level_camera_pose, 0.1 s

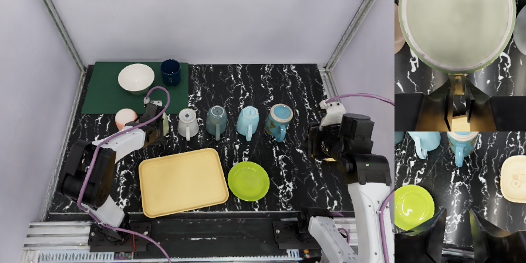R 345 724 385, -13 66 74, 99 1 16, 34. L -157 918 507, -1 83 56, 100 0 2, 14. Camera 958, 0 86 51, 100 0 0
R586681346487566574599501516034 L461729377499583556600500502014

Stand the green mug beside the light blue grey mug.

R586680346487565575599502516035 L461731377499583556600500502000
